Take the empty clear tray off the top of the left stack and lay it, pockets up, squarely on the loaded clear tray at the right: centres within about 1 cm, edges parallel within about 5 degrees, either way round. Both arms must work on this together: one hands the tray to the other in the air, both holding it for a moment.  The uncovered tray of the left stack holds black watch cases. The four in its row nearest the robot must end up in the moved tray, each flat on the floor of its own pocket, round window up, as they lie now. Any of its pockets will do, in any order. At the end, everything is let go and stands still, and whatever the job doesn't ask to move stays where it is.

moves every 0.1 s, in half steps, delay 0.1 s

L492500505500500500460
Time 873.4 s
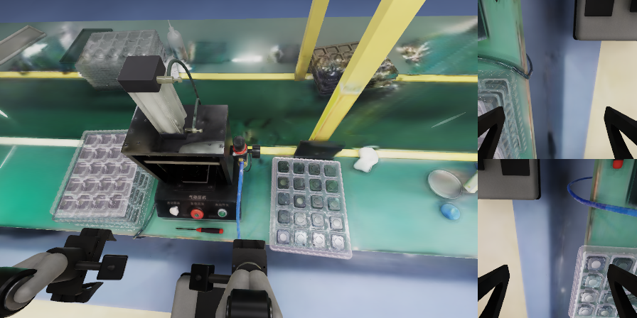C564 R497630238499600501504499600089e550542182 L410629244502600500493500400089e351542195

L487496513500500500460
L473498520500498500464
L462496525500498502485
L440496536e499466484
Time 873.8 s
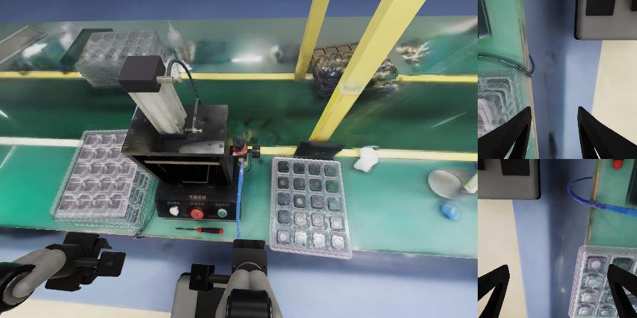C564 R497630238499600501504499600089e550542182 L407630247502600500493500400039e350541194

L427496545500496502500e499466482
L400486569504494504500
L393488575502496502500
L384492572498494502500
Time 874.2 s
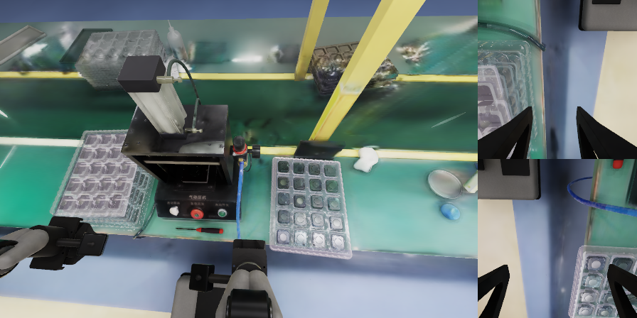C564 R497630238499600501504499600089e550542182 L393630256501600500494500400039e350538192

L386496566498494502500
L409508552
L427518543498496500500
L460532525
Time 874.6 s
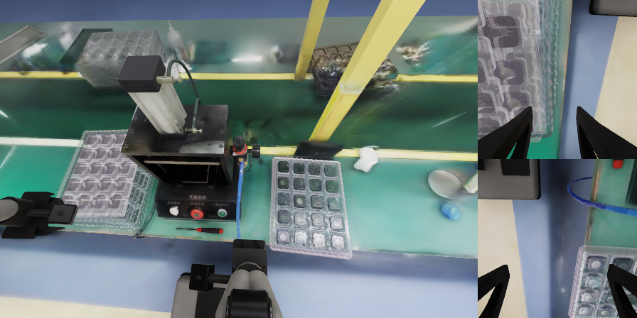C564 R497630238499600501504499600089e550542182 L371630270500600500499500400039e349539192

L483540513
L500534504
L502522506
L501506510
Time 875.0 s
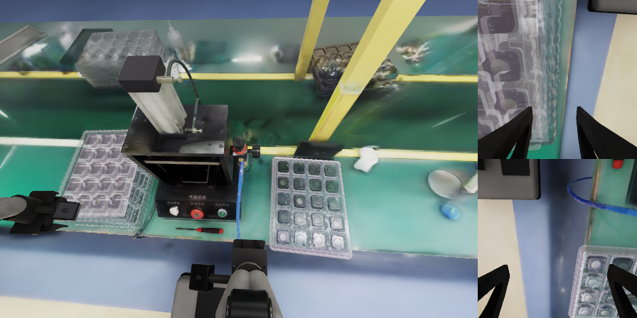C564 R497630238499600501504499600089e550542182 L369637270501600497499497400039e350543195

L499500510
L497496508
L499494508
L499494508
L499494508
L498496506
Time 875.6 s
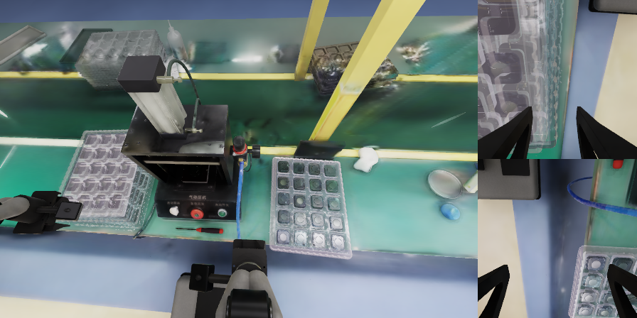C564 R497630238499600501504499600089e550542182 L369638271501600498498498400039e350543195

L498498502
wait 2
L498506502
L496514502500498500500
L490530501
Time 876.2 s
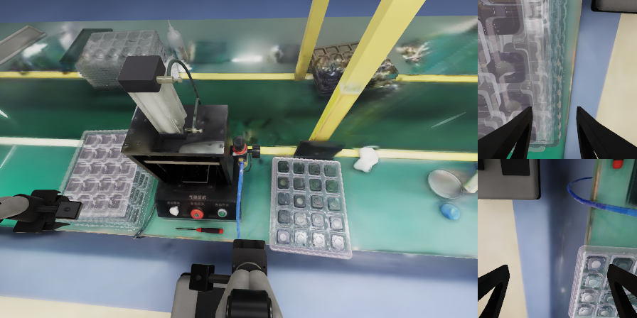C564 R497630238499600501504499600089e550542182 L368638272501600499498499400039e350544195

L494540498
L498544498
L502544498500498500500
L504534500
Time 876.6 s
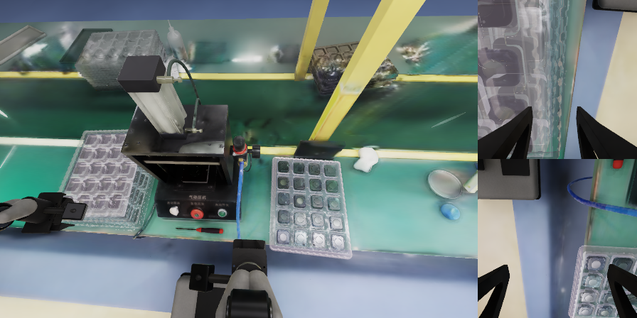C564 R497630238499600501504499600089e550542182 L367646272500600499499499400039e350547197

L504526500
L500514500
L498506500
hold
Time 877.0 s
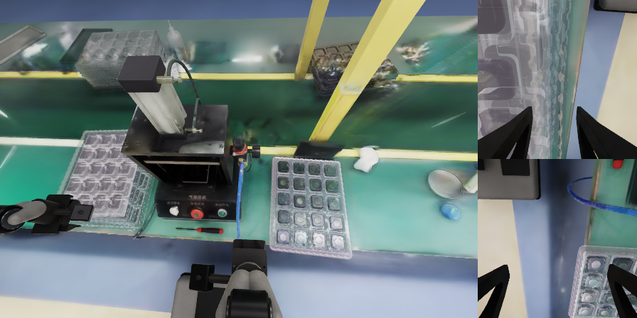C564 R497630238499600501504499600089e550542182 L367649272501600499499499400039e351550198

hold
R496500500500496500460 L500502500500500500461
R490500499500494500460 L500502500500500500461
R482500497500488500461 L500492500500500500476
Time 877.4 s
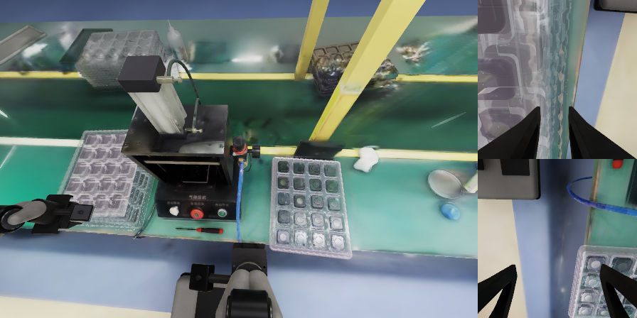C564 R497630238499600501504499600065e550542182 L367649272500600499499499400018e351550198

R472500494498482500481 L500482500500500500489
R462498496500476502500e483480519 L498464498500500500489
R454498497500470502500e481478523 L498448496498500500489
R440494502502460500500 L484444475498506500490
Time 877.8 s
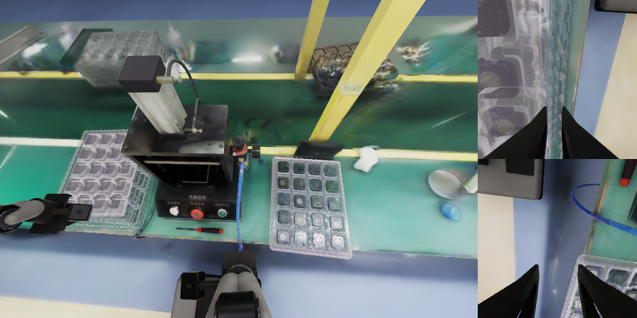C564 R491631235499600499489501599035e548541186 L368644272501600500498500400012e350546195

R426492503502450500500 L475452456498514500490
R413498490500444500500 L456474417498528500490
R413498490500442500500 L443490391498536502490
R411496492500440500500e459490553 L432496378498540502490
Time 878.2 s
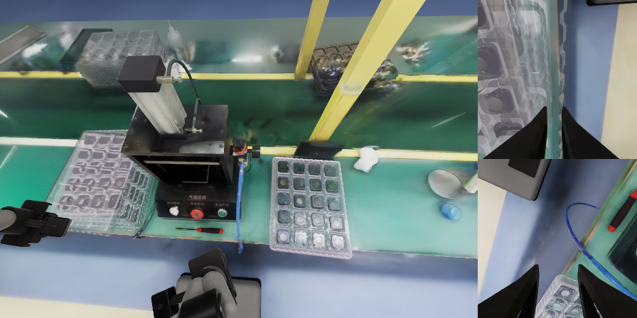C564 R475630235499600500455499589035e543541193 L362638259501600500479500402012e348537186

R413496492500440500500e455488555 L430494380500540502490
R413496494500440500500 L436496382500542502490
R411498490500440498500 L440500382498544502490
R413500488500442498500 L456500407498548500490
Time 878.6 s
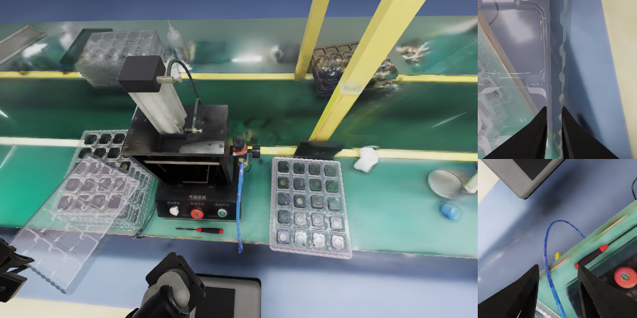C564 R460629234499600500427499568035e536541202 L351638240500600501453501412012e347528175

R411498488500440500500 L469498430498552500490
R417498489500442500500 L487500461498554500490
R419496493502446498500 L499500478498554500490
R432496496502456500500 L508500495498554500490
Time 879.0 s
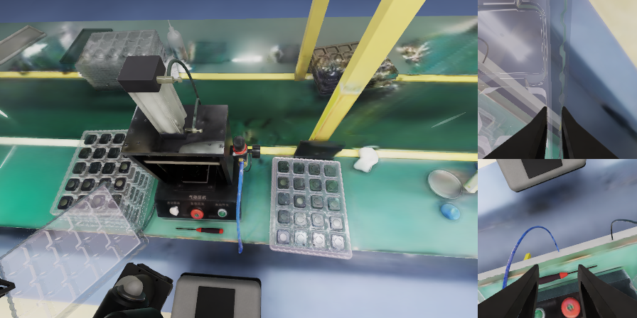C564 R444630231500600499406500535035e527543211 L346638227500600500424500436012e348525171

R446496496500464500500 L517498515500554498490
R464498496500474500500 L526500526500554498490
R472500498502480498500 L528504526500556498490
R478506497500484500500 L528512528500554498490
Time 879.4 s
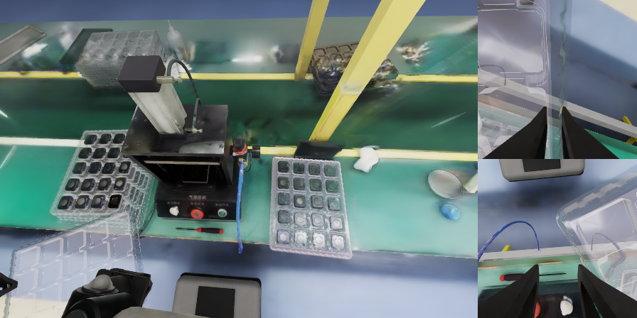C564 R435630231500600500401500512035e519546217 L348638231499600500403499475012e347528175

R482514499500488500500 L530518526498554498490
R490536501500494500500 L527540518498542498490
R494556496 L521556513498528498490
R497564490 L512564501498514498490
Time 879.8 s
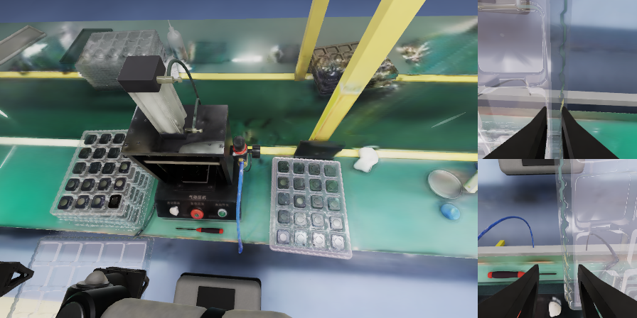C564 R432635232501600501400501508035e516549219 L352644235499600499400499505012e346534180

R499558490 L508556501
R496540494 L504540500
R495530492 L502530500
R495516492 L502514502
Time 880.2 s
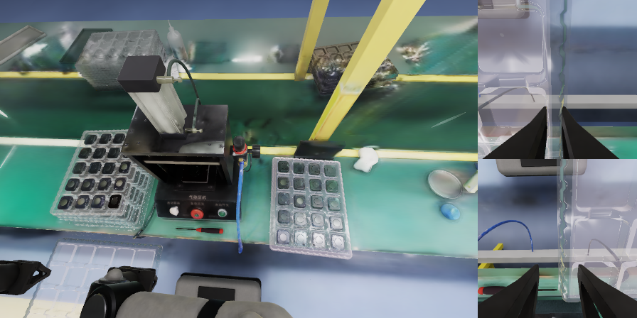C564 R433644232501600500400501508035e514554219 L353653235500600499400500507012e346540184

R498508494 L502504502
R498504498
R498504498
R498504496
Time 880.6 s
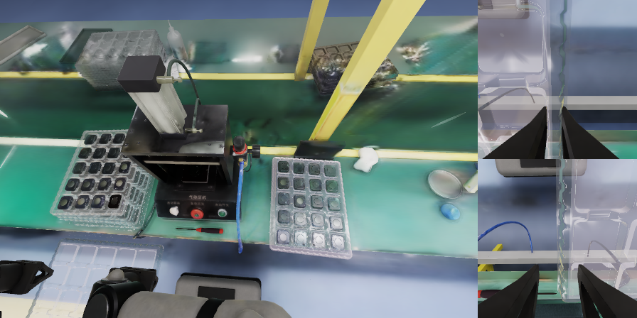C564 R432645232501600500400501508035e514555219 L353654235500600499400500507012e346541184

R498502496
R500502496
hold
hold
hold
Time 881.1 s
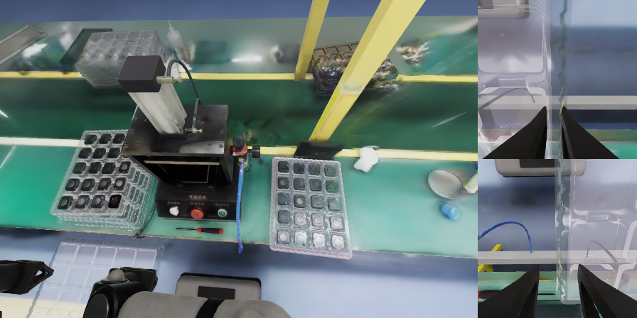C564 R432645231500600500400500507035e513555220 L353654235500600499400500507012e346541184

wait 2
R498506498
R494512494
R489522491
R485528491
